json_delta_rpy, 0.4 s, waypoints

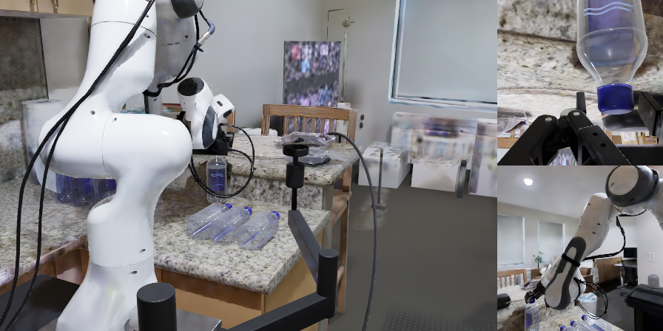R 670 145 174, 75 16 -65, -21 98 0, 52. Camera -606 -493 500, 89 37 -26, 38 -92 0

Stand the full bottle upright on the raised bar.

{"arm": {"position": {"x": 0.1, "y": 1.8, "z": 2.3}, "rotation": {"roll": 0.0, "pitch": -0.2, "yaw": 0.1}, "grip": 0.34}}
